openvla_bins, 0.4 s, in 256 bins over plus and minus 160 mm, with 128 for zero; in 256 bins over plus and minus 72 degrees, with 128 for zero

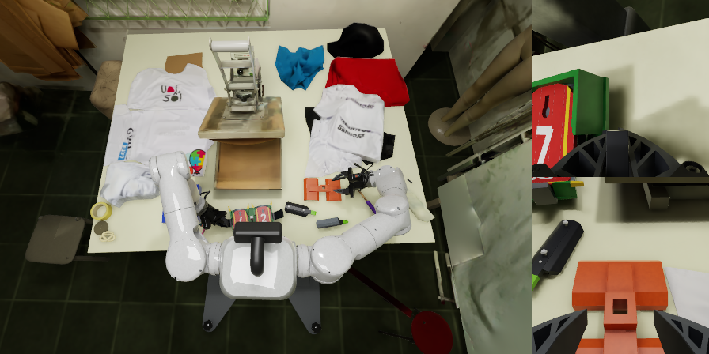R 341 41 1297, -80 17 57, 3 -95 32, 47. L -194 236 1288, 57 57 59, -81 30 50, 10. Camera 1343, -1 -32 -95

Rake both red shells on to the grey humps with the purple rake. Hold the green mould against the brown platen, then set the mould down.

128 128 128 128 128 128 135 123 132 141 128 129 129 0
